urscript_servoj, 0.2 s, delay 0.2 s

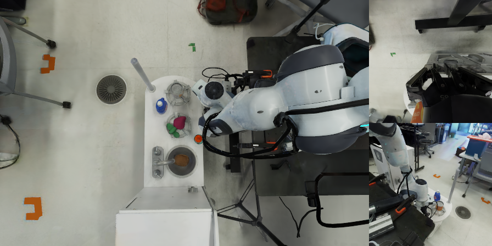R joints 14 86 -12 -92 59 174 -48, 475 -80 0, -2 -10 -99, -4 99 -10, 30. Camera 581 166 1035, 0 -13 -99, -100 -3 0
servoj([0.2400, 1.5086, -0.2039, -1.6106, 1.0247, 3.0298, -0.8404])
rq_move(166)

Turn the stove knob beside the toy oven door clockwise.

servoj([0.2277, 1.6053, -0.1951, -1.5031, 1.0246, 3.0754, -0.8303])
rq_move(167)
